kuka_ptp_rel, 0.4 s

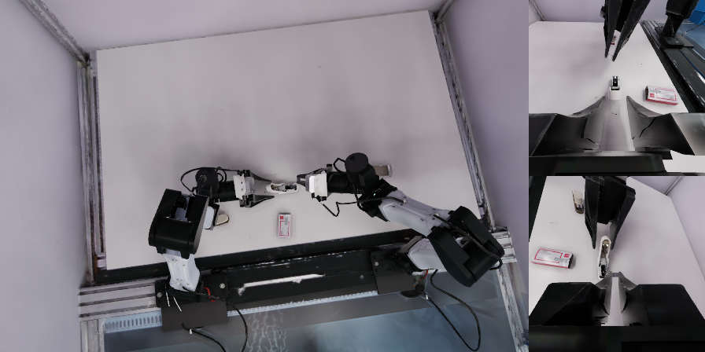R joints 32 86 28 30 -41 -41, 258 -39 88, 22 90 -36, 93 -9 35, 11. L joints -19 116 26 72 71 15, 252 56 47, 0 -100 -9, -100 0 2, 37. Camera 61 96 1163, 20 -3 -98, -14 -99 0

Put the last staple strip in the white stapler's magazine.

R: PTP_REL {A1 0.71, A2 2.73, A3 -1.04, A4 4.00, A5 0.60, A6 0.24}
R: GRIP(3.9)
L: GRIP(37.8)
